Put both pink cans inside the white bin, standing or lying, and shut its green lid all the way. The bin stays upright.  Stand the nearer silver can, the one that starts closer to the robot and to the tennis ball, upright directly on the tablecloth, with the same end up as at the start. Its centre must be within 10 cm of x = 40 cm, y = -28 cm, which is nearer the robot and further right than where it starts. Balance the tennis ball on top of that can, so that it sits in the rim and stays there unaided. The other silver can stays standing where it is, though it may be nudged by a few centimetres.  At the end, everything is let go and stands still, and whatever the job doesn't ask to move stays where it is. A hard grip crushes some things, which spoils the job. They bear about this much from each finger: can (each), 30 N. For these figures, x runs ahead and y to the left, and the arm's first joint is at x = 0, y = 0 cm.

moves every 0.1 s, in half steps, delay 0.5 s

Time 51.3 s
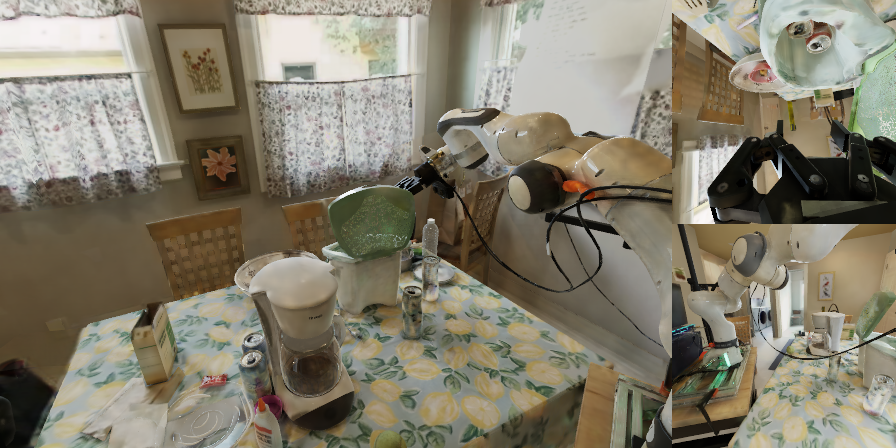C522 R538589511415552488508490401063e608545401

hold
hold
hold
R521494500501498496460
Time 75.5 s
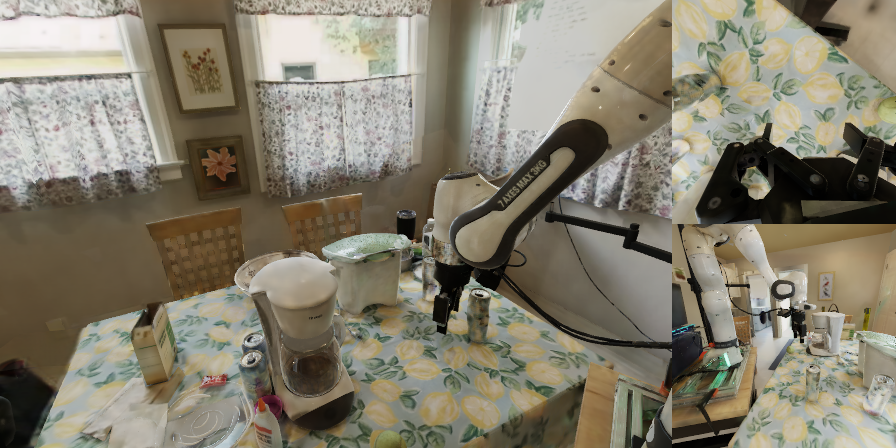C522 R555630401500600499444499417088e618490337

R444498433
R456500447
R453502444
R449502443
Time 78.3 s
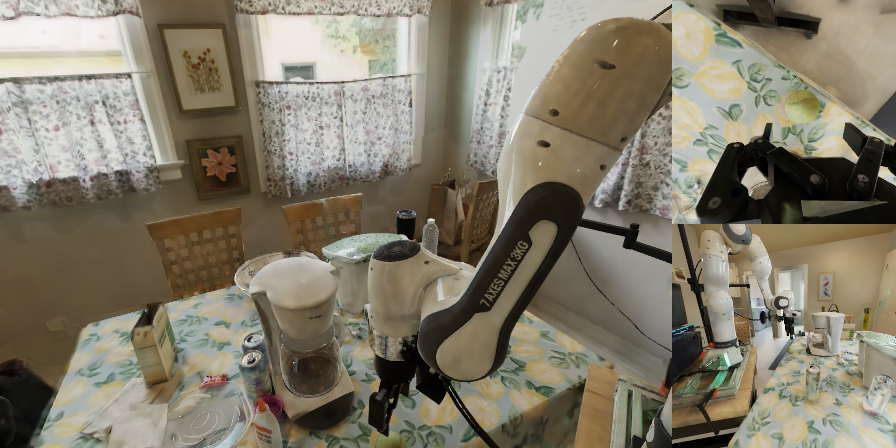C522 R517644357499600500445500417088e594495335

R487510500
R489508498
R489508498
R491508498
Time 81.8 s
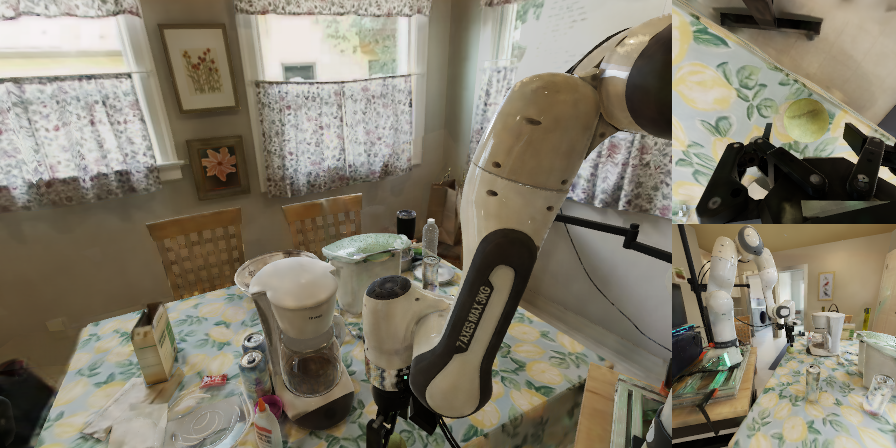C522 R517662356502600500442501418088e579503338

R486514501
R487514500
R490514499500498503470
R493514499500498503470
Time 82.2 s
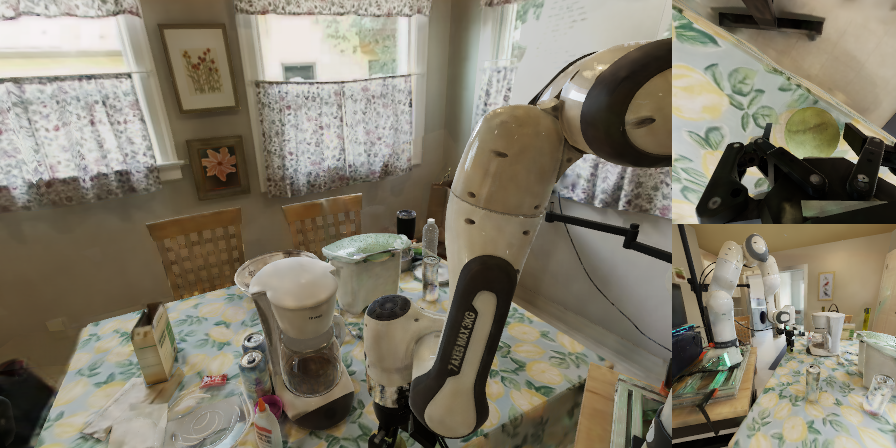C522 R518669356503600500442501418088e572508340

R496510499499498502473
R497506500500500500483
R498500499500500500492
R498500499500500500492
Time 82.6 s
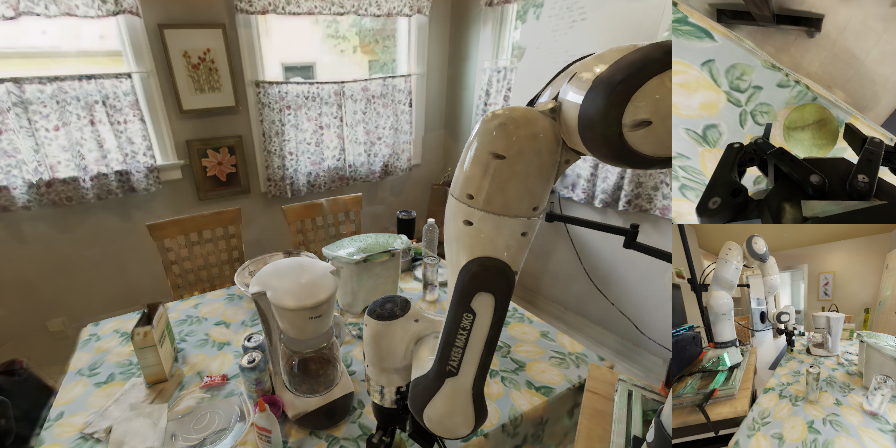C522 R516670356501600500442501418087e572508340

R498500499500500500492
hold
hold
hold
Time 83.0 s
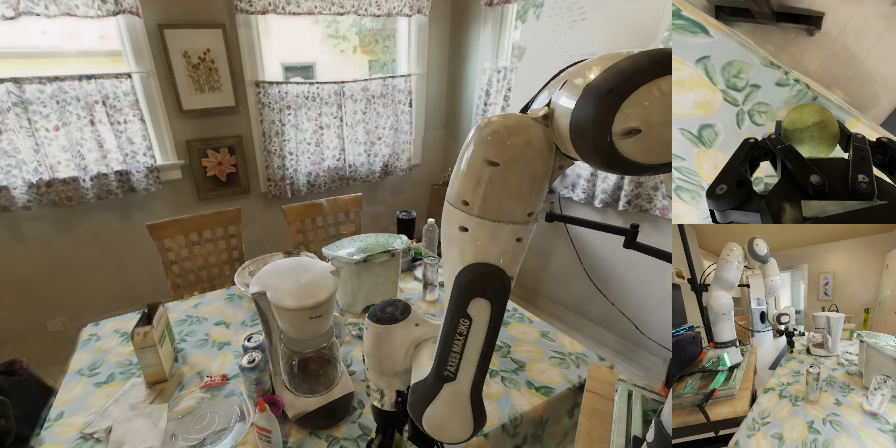C522 R516671356500600500443500418066e571509340

hold
R509482511
R519464524
R539430547
R556398570
R580370585
R577388561
R585380557
R597386559
R609386576
R594410560
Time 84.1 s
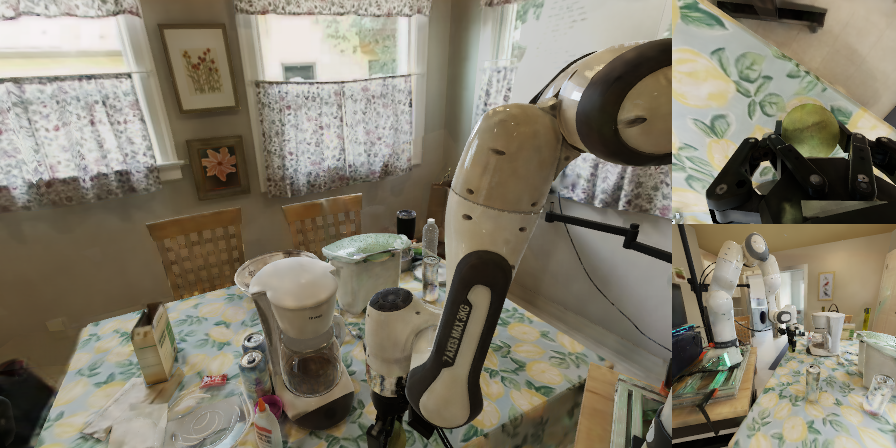C522 R517666363499600501443500418066e575506341

R591426554
R586442547
R588450552
R577458542
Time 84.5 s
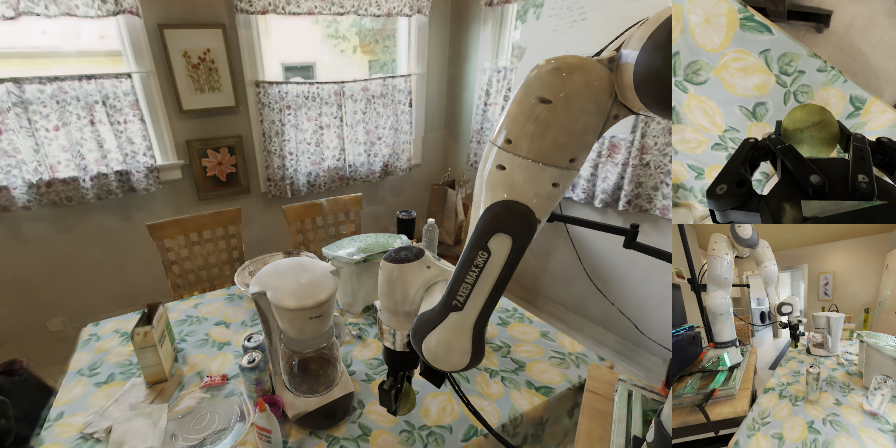C522 R524652374499600501443500418066e588498341

R580460548
R582460549
R588460557
R577464545
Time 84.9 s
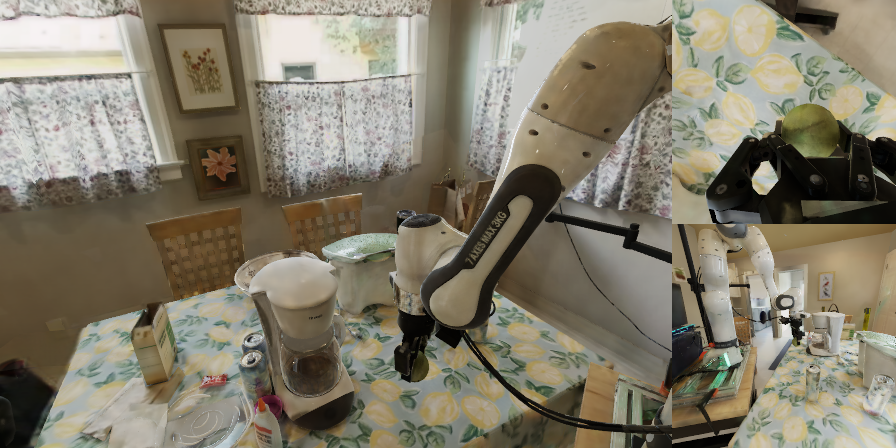C522 R533643384499600501442500418066e600494340

R579464547
R577464548
R584462556
R573464547
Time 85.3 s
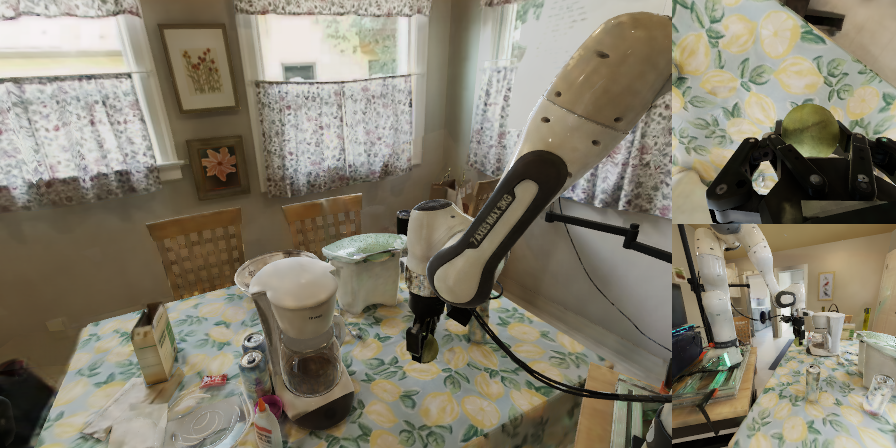C522 R541640393499600501442500418066e605492341

R572462551
R571462553
R575460560
R566466549
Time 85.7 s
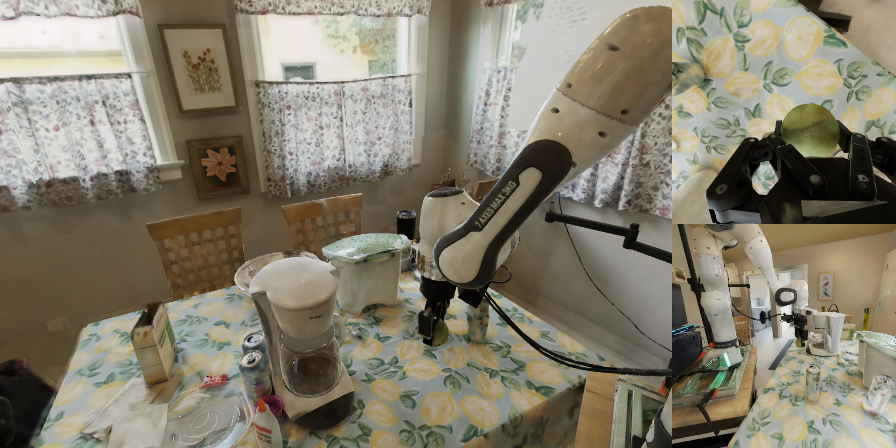C522 R549637402499600501442500418066e609492341

R569464552
R571464553
R575462560
R566466549
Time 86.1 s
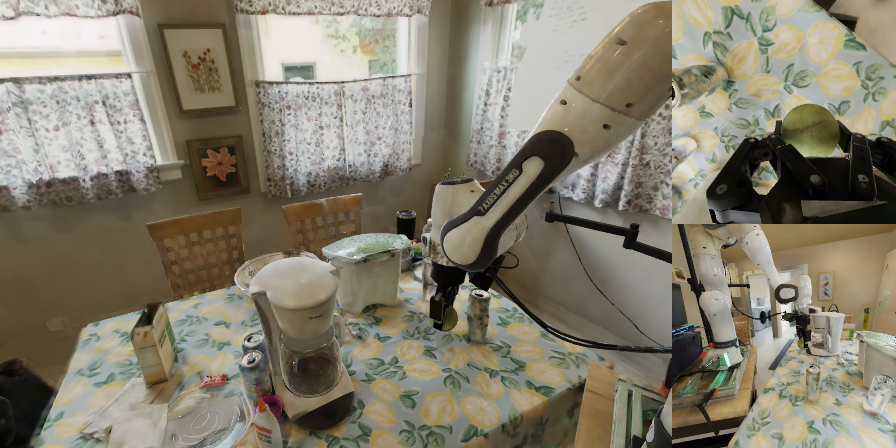C522 R557634411499600502442501418066e612491342

R564470545
R557474538495500496490
R552476534494500498490
R548480530494500498490
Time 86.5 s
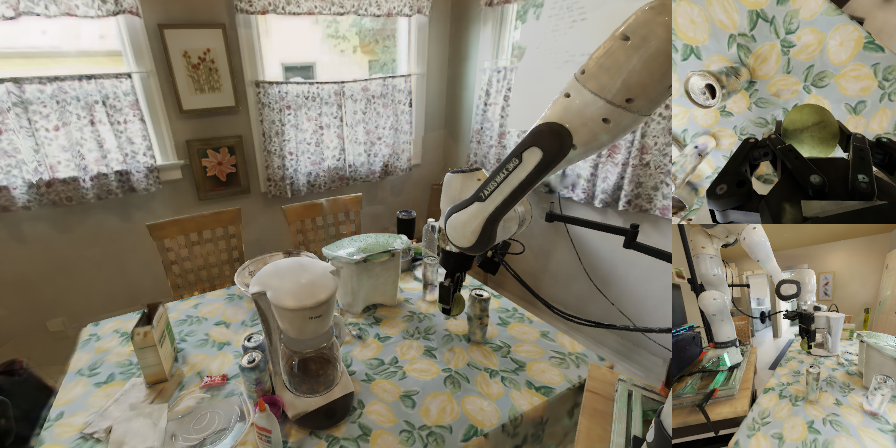C522 R564631420499600502443501418066e613491343

R542484525494500498490
R534488516494500498490
R529490512494500498490
R529490509494500498490
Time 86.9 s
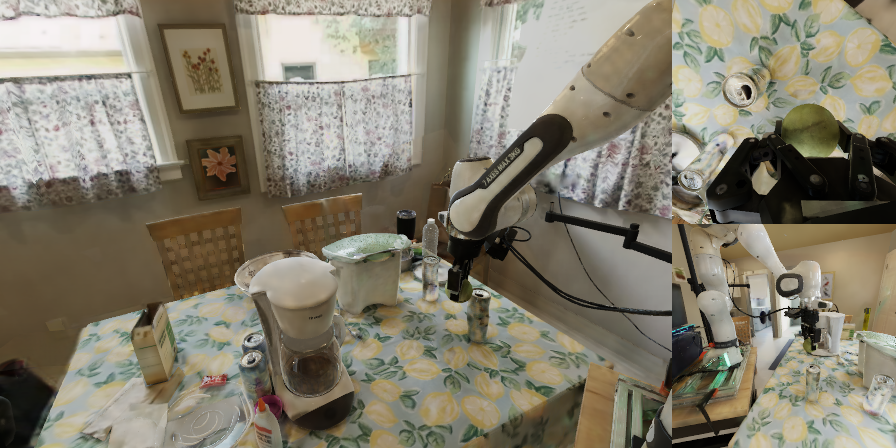C522 R571628428499600502443502418066e615491344

R529490509494500498490
R529490509494502498490
R529490509494502498490
R528490508494502498490
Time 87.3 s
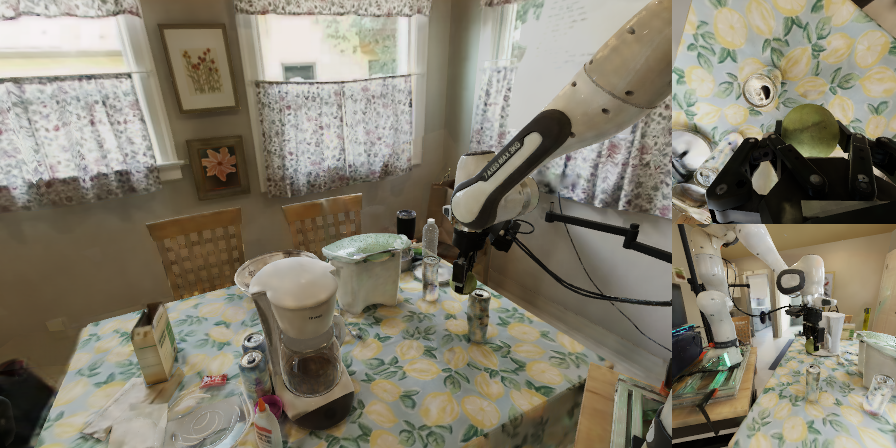C522 R575626433499600503443502418066e615491344

R524492502493502499490
R521494497493500499490
R520494496493500499490
R518494494494500498490
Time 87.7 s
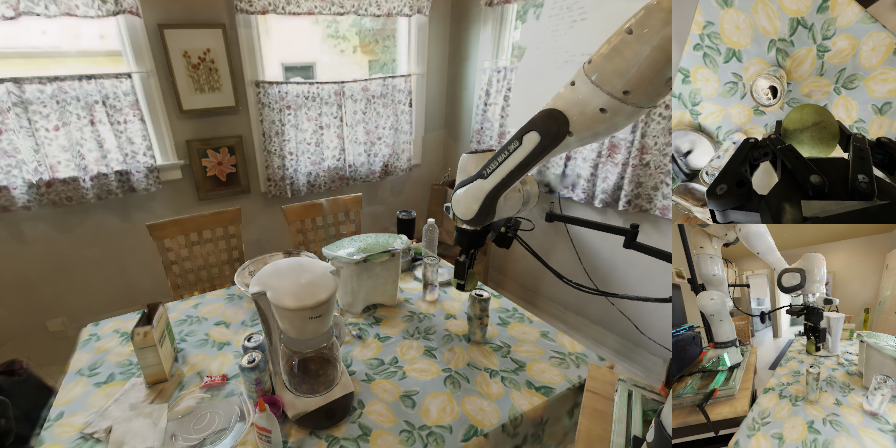C522 R577625435500600503443502418066e615492345

R518494494494502498490
R515494495
R511494496
R505494497
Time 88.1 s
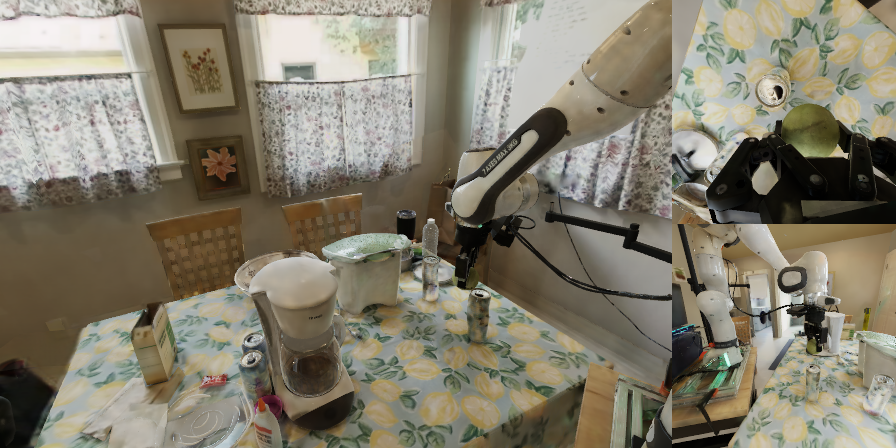C522 R578625437500600503443502418066e615492345

R500496497
R500496497
R498496496
R498496496
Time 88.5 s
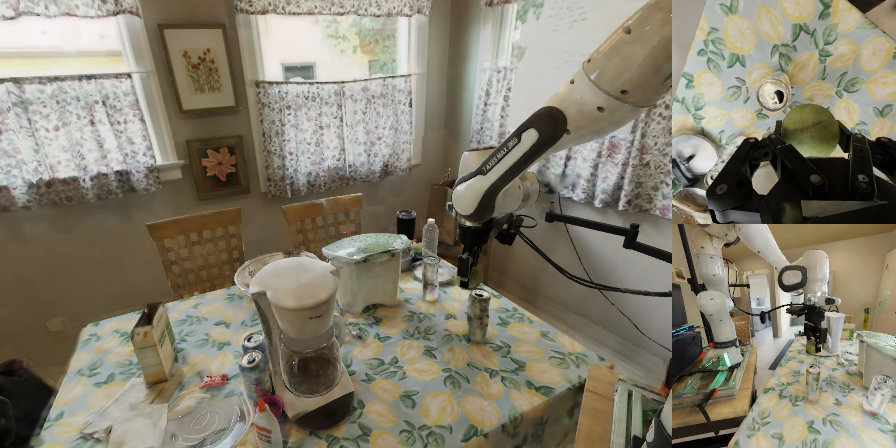C522 R580625436501600500443501418066e615492346

R498496496
R500498497
hold
hold
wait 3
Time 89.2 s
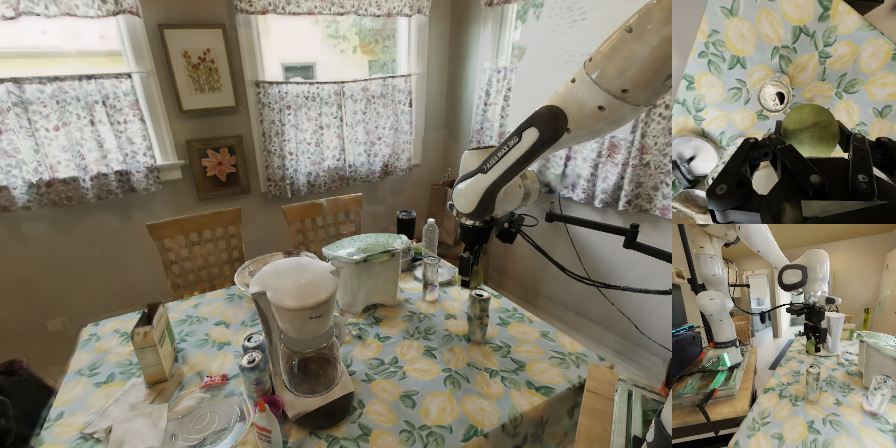C522 R580624436501600500443500418066e615492346

hold
hold
hold
hold
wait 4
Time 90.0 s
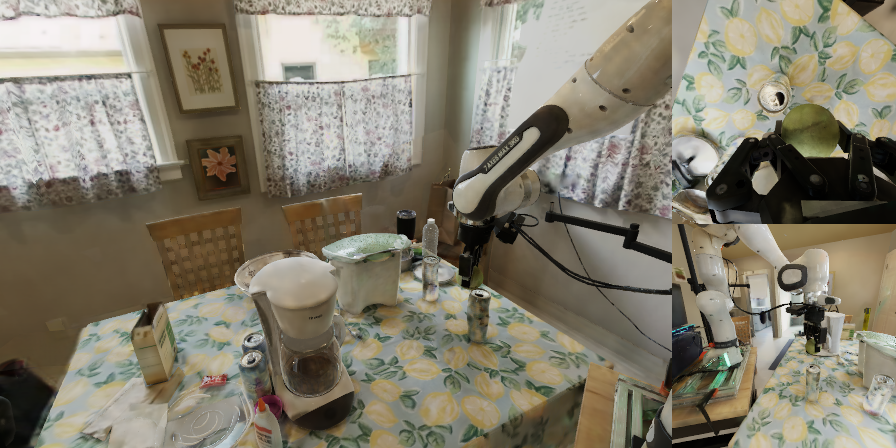C522 R580624436501600500443500418066e615492345

R514502515
R532506527
R552510544
R564512555
R558514558
R544526553
R529534549
R517534541
R510538535
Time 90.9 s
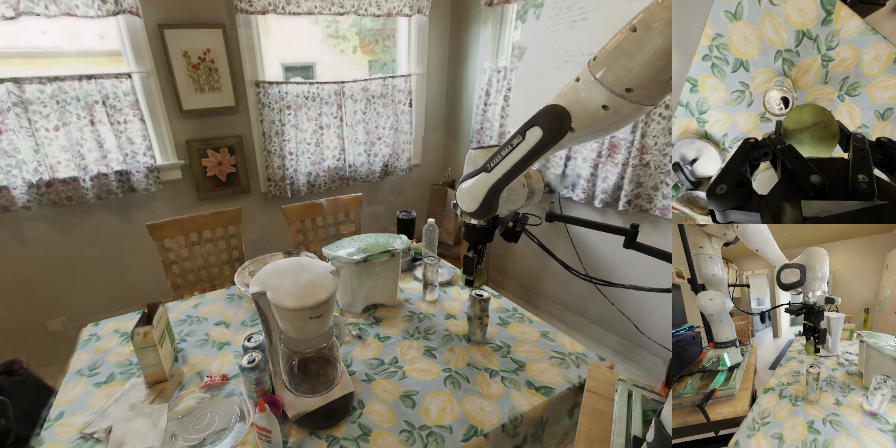C522 R583624437501600500443500418066e616492345

R506536529
R503534527
R505530525
R503526521
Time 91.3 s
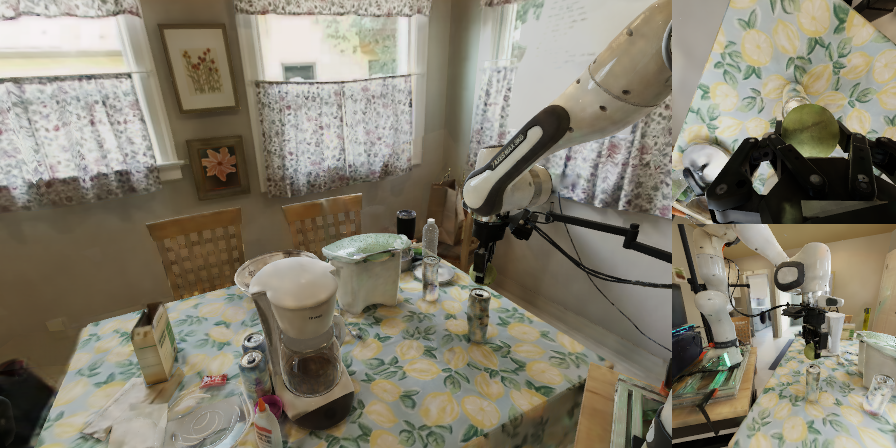C522 R592626441500600499443500418066e616492348

R504526517
R504526511
R504522511
R502520513
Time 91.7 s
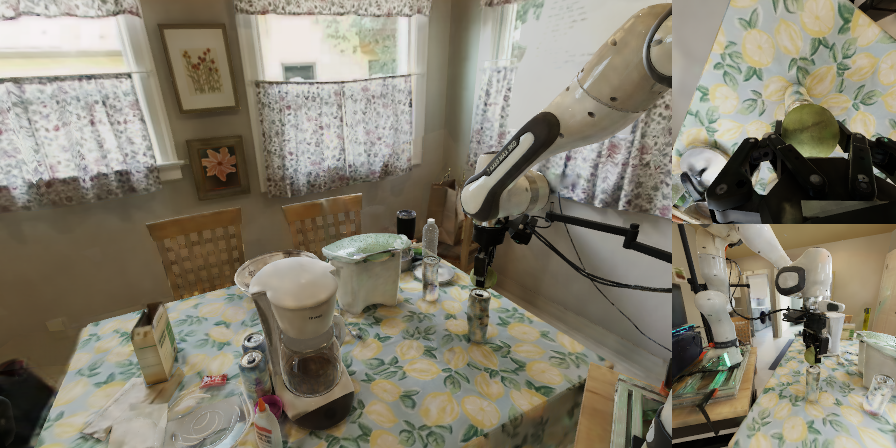C522 R592629442501600499443500418066e613493350

R501516514
R501514514
R501514514
R501514514
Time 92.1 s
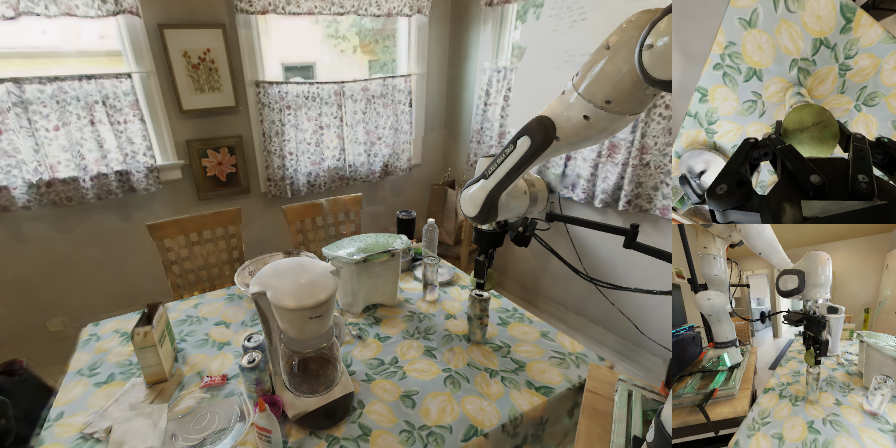C522 R593631442501600499443500418066e612494351

R502514513
R504512511
R502506507
R500500506
R498496506
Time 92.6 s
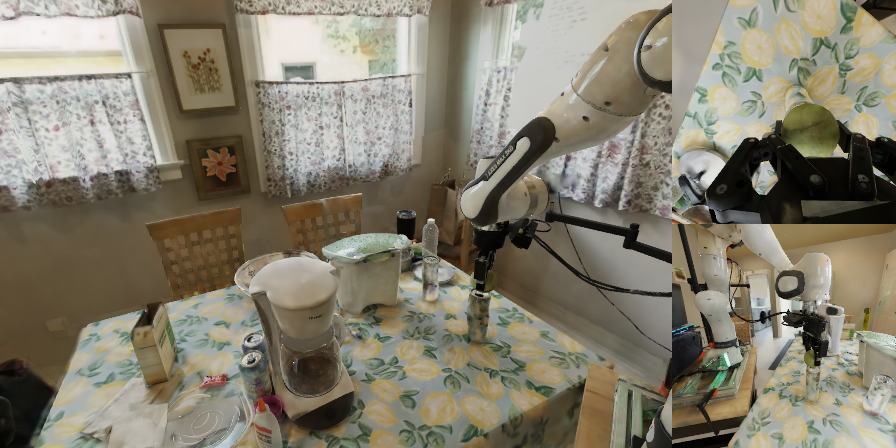C522 R593632442501600499443500418066e612494351

R496494505
R497496503
R499496502
hold
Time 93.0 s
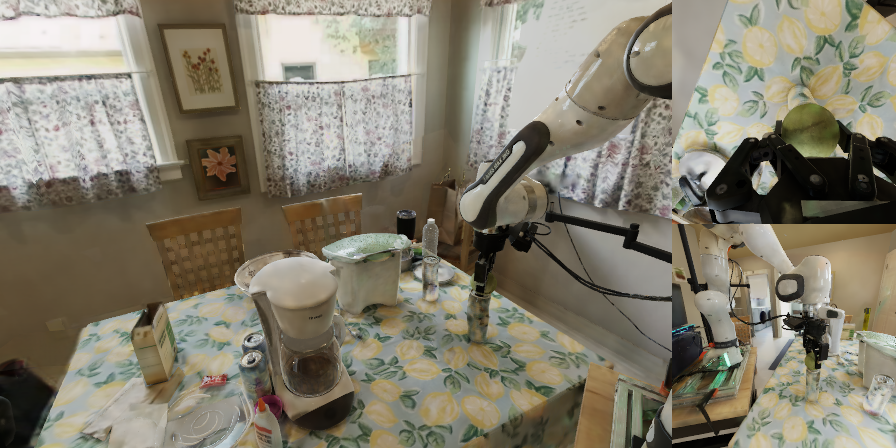C522 R593634443501600500443500418066e611495353

hold
hold
hold
R500500497497500500523
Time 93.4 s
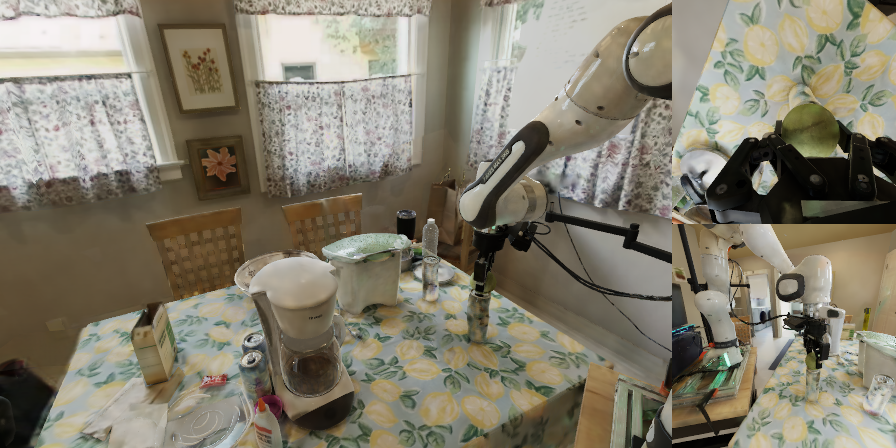C522 R593633443501600501443501418066e611495353

R500500497497500500523
R500500497497500500522
R501500496497500500513
hold
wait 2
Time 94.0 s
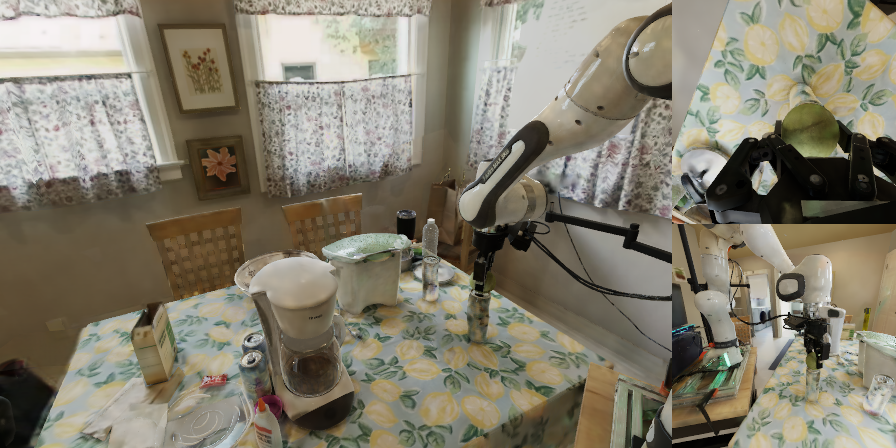C522 R593633444501600501443501418071e611495353

hold
hold
hold
hold
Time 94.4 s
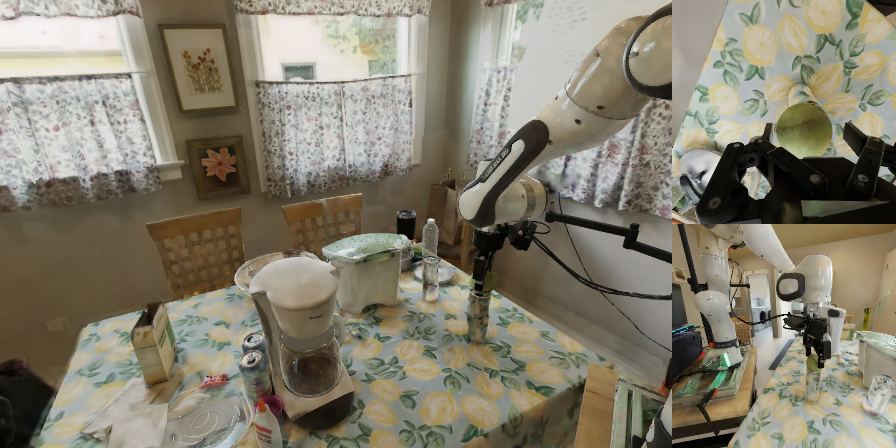C522 R593633443500600500443500418088e611495353

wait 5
R499490502
R499480502
R500470500
R501462498
R501456496
R505450494
R507436492
R507422492
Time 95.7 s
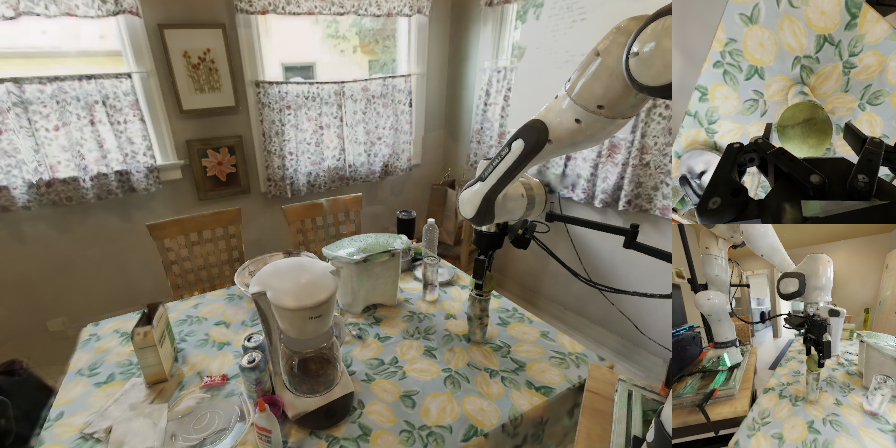C522 R593632444500600499443499418088e611495353

R507406492
R507394492
R508404491
R508420491
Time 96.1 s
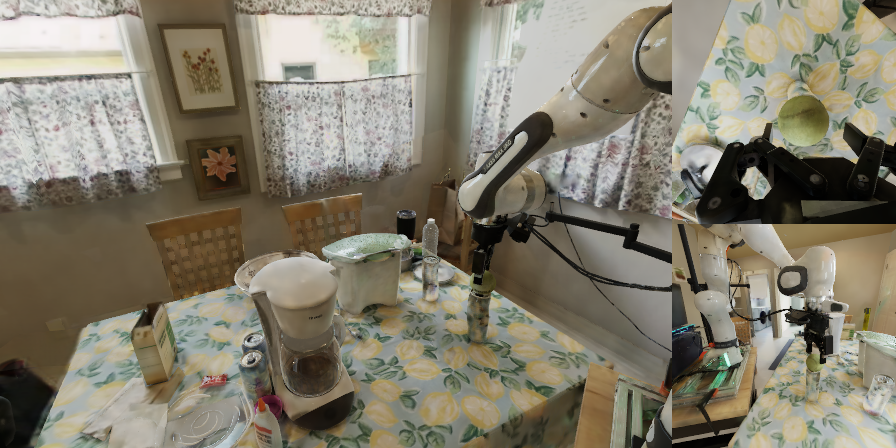C522 R592628444500600499444499417088e613494351

R509450489
R508474491
R509490492504504495500
R508498494502504494500
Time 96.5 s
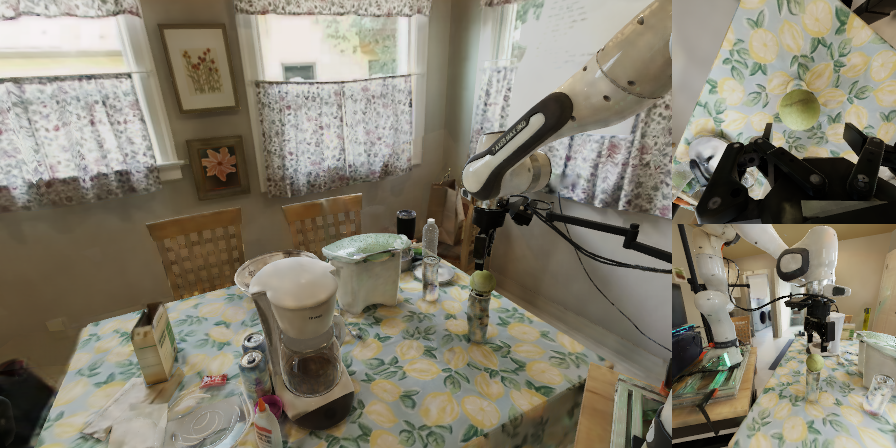C522 R592616444500600498444498417088e618492346

R508498494501504496500
R507498492
R504498493
R501498493
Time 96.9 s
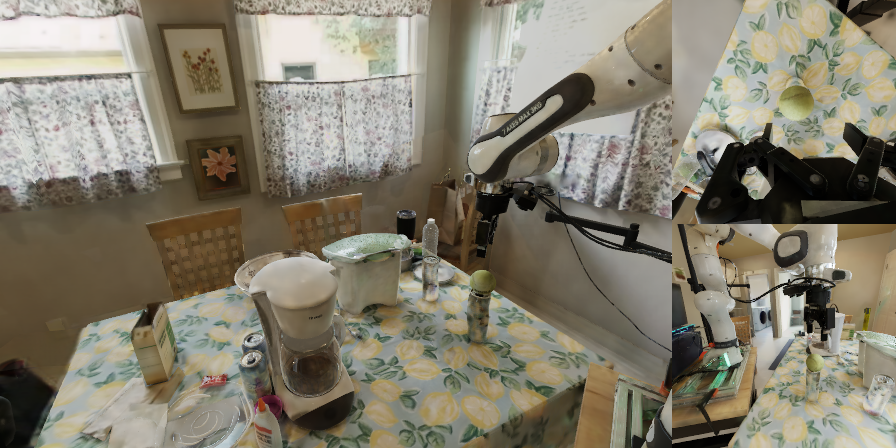C522 R592608444498600499444498417088e622490341

R499498492
R498500493
R498500493
R497500495
